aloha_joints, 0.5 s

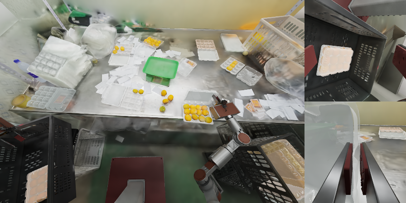R joints 125 -79 -35 -67 61 68 -81, 682 -633 144, 98 21 -6, 21 -98 -2, 7. L joints -138 -45 114 -65 -90 134 27, 398 591 167, -52 -50 -70, -51 -48 72, 84. Camera 333 -175 764, 46 -1 -89, -2 -100 0
[-2.414, -0.794, 1.984, -1.140, -1.576, 2.334, 0.467, 1.00, 2.186, -1.372, -0.613, -1.163, 1.069, 1.189, -1.415, 0.08]

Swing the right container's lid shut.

[-2.414, -0.794, 1.984, -1.140, -1.576, 2.334, 0.467, 1.00, 2.148, -1.380, -0.616, -1.217, 1.080, 1.194, -1.419, 0.05]
